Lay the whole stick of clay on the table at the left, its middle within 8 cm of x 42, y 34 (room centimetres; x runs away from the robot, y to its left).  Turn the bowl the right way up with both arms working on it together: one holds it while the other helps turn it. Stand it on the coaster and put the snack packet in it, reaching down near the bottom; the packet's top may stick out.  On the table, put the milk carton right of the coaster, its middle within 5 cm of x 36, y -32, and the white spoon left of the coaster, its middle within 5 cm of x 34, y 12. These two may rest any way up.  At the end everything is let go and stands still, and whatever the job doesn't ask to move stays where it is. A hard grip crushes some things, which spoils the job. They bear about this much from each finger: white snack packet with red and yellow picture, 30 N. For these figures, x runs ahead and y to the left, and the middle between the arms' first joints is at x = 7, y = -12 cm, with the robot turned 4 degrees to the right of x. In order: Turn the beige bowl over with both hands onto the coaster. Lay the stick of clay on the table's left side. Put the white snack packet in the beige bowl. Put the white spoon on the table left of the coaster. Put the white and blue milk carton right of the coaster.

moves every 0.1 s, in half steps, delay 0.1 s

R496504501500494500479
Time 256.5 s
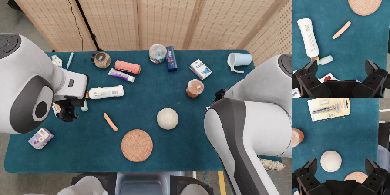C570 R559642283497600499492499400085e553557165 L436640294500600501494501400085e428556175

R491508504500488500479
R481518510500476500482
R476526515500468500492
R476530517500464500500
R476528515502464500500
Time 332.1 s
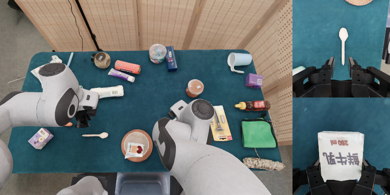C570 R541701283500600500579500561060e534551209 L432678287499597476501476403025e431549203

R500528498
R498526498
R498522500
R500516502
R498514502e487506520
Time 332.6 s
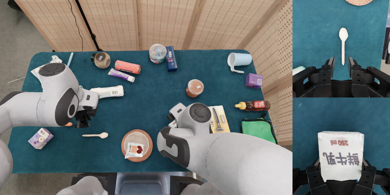C570 R541707282500600500580500561060e543551221 L432678287499597476501476403025e431549203

R498516500e454510514
R496520499e439514515
R496518499
R500508502
hold
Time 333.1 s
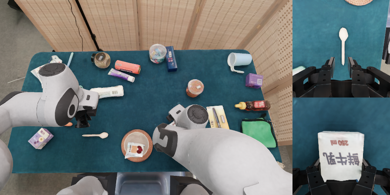C570 R541711282501600500580499561060e538553224 L432678287499597476501476403025e431549203

hold
R496500499
hold
hold
hold
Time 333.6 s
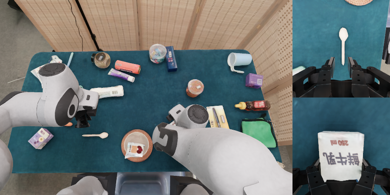C570 R541711282501600500579500561060e538553225 L432678287499597476501476403025e431549203

hold
hold
hold
R500500500500500500525
R500500500500500500525
R500500500500500500525
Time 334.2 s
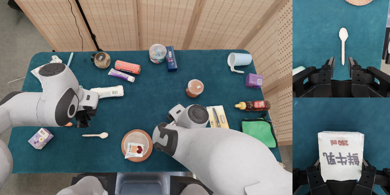C570 R541711282500600500579500561067e539553224 L432678287499597476501476403025e431549203

R500500500500500500518
R500486500498500500509
R500474500
R498442500
R500418502e413498366
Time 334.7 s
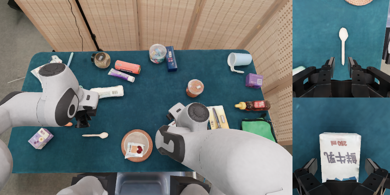C570 R541708282500600499580501561085e539552219 L432678287499597476501476403025e431549203

R499386524e366512331
R482350551506498501500e368520311
R468362552508498510500e413516337
R461362555509498514500e445518363
R472382545506498510500e466518406
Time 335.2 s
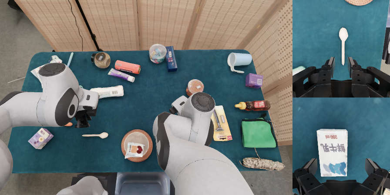C570 R543692287503600498580499560085e526554203 L432678287499597476501476403025e431549203

R499434524
R509468516
R502486509
R497490503
hold
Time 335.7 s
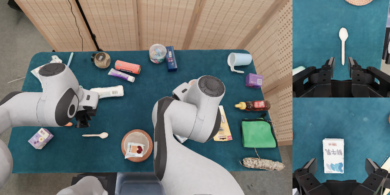C570 R541679293500600500579500561085e522556192 L432678287499597476501476403025e431549203

hold
hold
hold
hold
hold
hold
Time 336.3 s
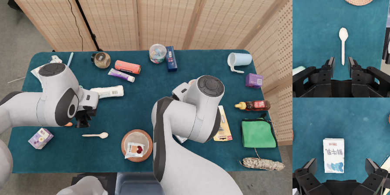C570 R541678292501600500580500561085e522556192 L432678287499597476501476403025e431549203

hold
hold
hold
hold
hold
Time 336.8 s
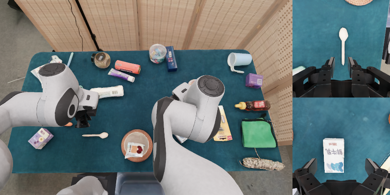C570 R541678292501600500580500561085e522556192 L432678287499597476501476403025e431549203

hold
hold
hold
hold
hold
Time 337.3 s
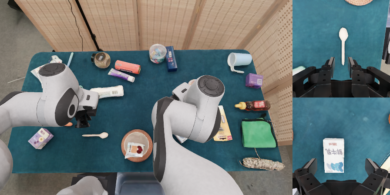C570 R541678292501600500580500561085e522556192 L432678287499597476501476403025e431549203

hold
hold
